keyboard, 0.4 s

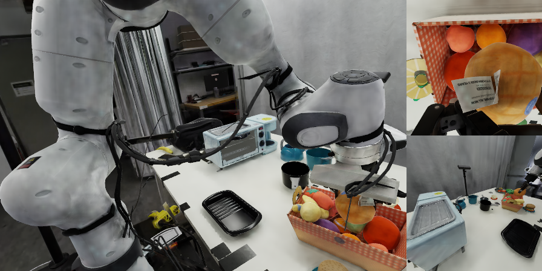R 325 384 432, 20 96 20, -69 -1 72, 70. Camera 554, -5 31 95, 98 18 0

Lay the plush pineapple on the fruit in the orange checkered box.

> f35 x40
